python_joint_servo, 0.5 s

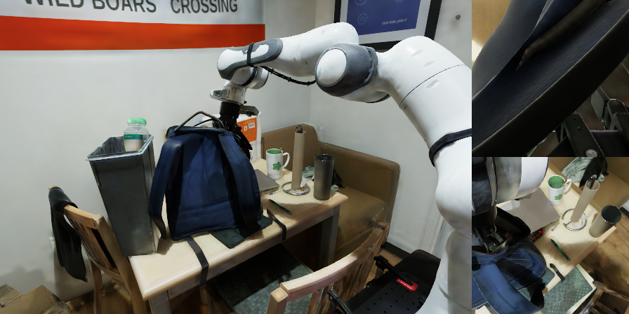R joints -10 49 16 -55 10 96 -106, 744 76 289, -10 36 -93, -97 -22 1, 31. Camera -61 516 588, 80 -49 -35, -54 -84 -4
arm.servo_j([-0.177, 0.855, 0.282, -0.953, 0.174, 1.681, -1.846])
arm.gripper.move(0.031)

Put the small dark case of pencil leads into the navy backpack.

arm.servo_j([-0.175, 0.795, 0.268, -0.952, 0.160, 1.626, -1.813])
arm.gripper.move(0.030)
